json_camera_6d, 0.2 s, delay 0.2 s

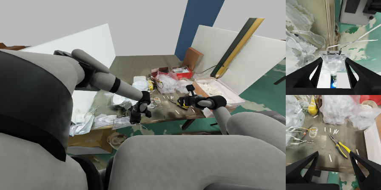R 322 40 630, -14 2 99, 98 -16 14, 89. L -75 176 577, -33 68 65, 9 71 -70, 62. Base. Camera 629, -1 -70 -72
{"right": {"position": [0.322, 0.040, 0.630], "rotation": [-0.157, -0.988, -0.005, 0.978, -0.156, 0.137], "gripper": 0.089}, "left": {"position": [-0.075, 0.176, 0.577], "rotation": [0.941, 0.167, 0.296, 0.093, 0.710, -0.698], "gripper": 0.062}, "base": [0.000, 0.000, 0.000]}

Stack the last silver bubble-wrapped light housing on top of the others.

{"right": {"position": [0.322, 0.040, 0.630], "rotation": [-0.157, -0.988, -0.005, 0.978, -0.156, 0.137], "gripper": 0.089}, "left": {"position": [-0.131, 0.180, 0.574], "rotation": [0.942, 0.165, 0.293, 0.092, 0.711, -0.697], "gripper": 0.021}, "base": [0.000, 0.000, 0.000]}
